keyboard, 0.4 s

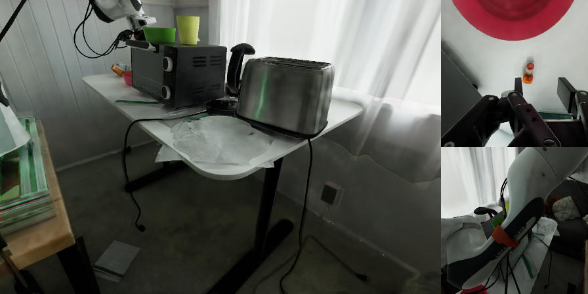R -322 175 1142, 29 96 4, -27 4 96, 44. Camera 258, 2 48 88, 100 -3 0

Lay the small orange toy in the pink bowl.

> d12 f4 w1 i1 e3 l1
